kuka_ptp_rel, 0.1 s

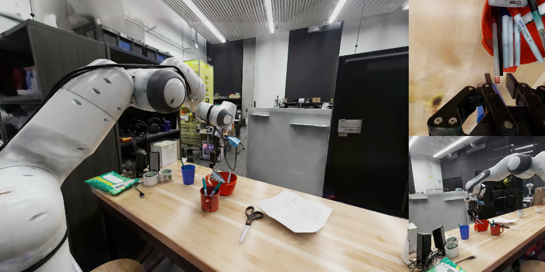R joints -11 38 12 -77 5 107 -108, 691 19 119, -14 21 -97, -96 -25 9, 29. Camera -35 -407 447, 82 54 -19, 55 -84 -1

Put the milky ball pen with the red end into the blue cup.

PTP_REL {A1 0.02, A2 0.04, A3 -0.02, A4 0.06, A5 0.01, A6 -0.02, A7 0.01}
GRIP(28.3)
